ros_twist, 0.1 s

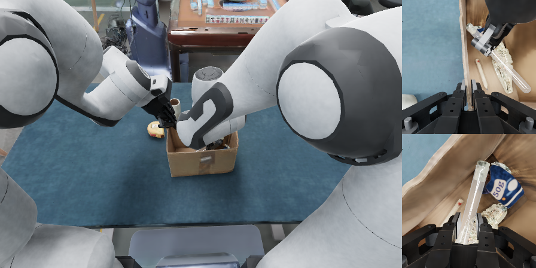R 415 -49 87, 4 0 -100, -65 -76 -2, 22. L 466 55 144, -1 -54 -84, -100 1 1, 6. Camera -85 -18 779, 62 -2 -78, -1 -100 2

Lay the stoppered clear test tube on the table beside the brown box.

right_twist: {linear: {x: 0.000, y: 0.000, z: 0.000}, angular: {x: 0.00, y: 0.00, z: 0.02}}
right_gripper: {position: 0.000}
left_twist: {linear: {x: -0.005, y: -0.003, z: 0.000}, angular: {x: 0.00, y: 0.00, z: 0.00}}
left_gripper: {position: 0.000}
